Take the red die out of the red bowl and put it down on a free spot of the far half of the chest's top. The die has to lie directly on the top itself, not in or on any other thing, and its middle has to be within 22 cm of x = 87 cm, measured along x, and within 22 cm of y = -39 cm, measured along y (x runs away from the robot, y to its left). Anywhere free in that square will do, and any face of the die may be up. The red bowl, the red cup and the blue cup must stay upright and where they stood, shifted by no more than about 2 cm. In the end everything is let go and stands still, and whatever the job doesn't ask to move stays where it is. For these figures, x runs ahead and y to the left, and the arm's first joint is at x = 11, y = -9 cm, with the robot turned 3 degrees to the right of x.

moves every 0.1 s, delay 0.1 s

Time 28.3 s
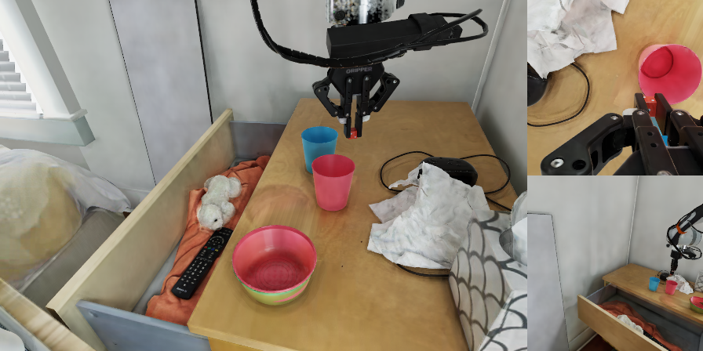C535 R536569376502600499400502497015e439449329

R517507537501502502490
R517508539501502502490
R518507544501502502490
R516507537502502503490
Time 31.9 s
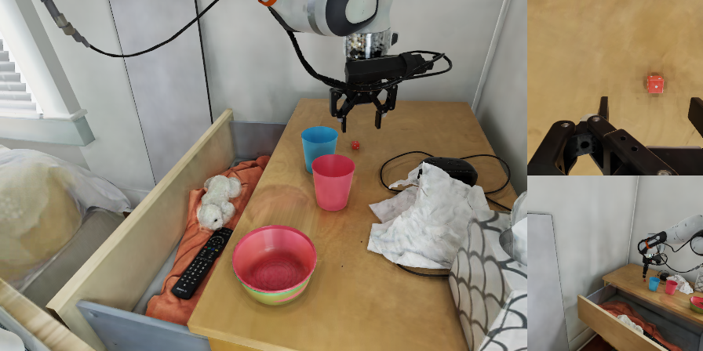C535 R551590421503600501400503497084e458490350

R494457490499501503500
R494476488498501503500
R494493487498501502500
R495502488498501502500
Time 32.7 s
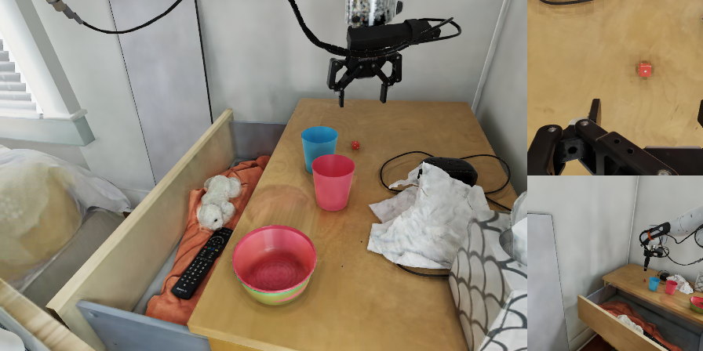C535 R550580420501600500400501497088e457484348

R496496496
R497496499
R498497500
R498500501
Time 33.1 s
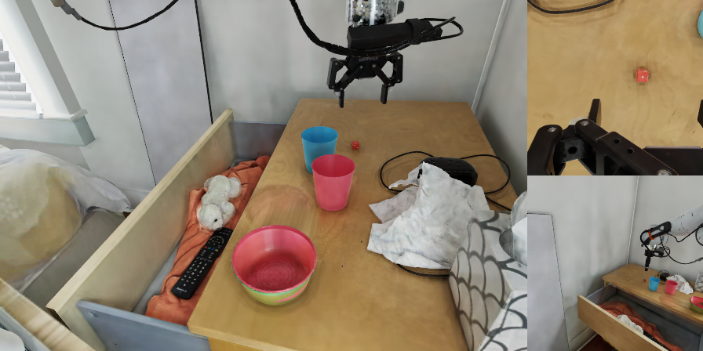C535 R550578418500600500400500498088e457482348

R499502502
R500502502
R501501502
R502501501
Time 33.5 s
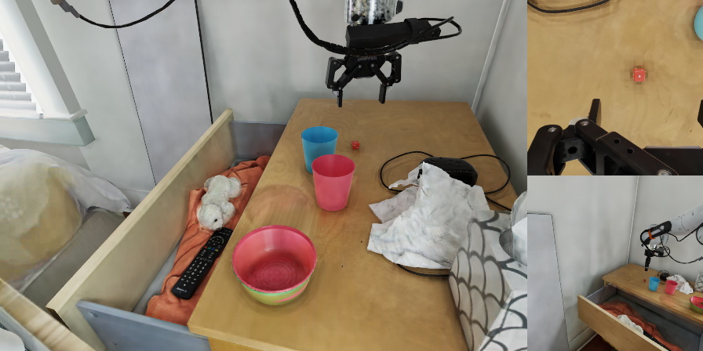C535 R549579419500600500400500497088e456482348

R502501501
R502501501
R502501501
R502501501
R502501501
R502501501
R502500501
R502500501
R502500501
R502500501
R502500502
R502500502
R501501501
R501501501
R501502501
R501502501
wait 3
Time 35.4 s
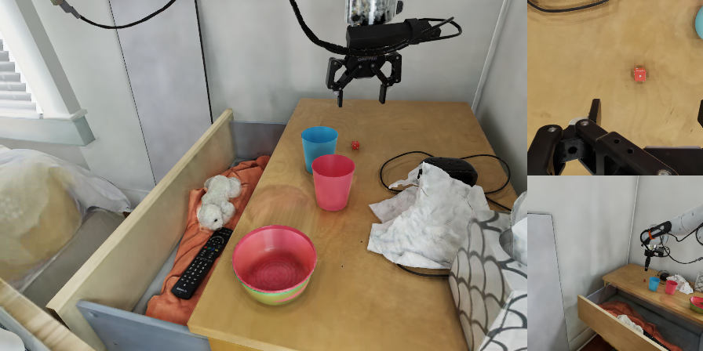C535 R549579419500600500400500498088e457482348

done
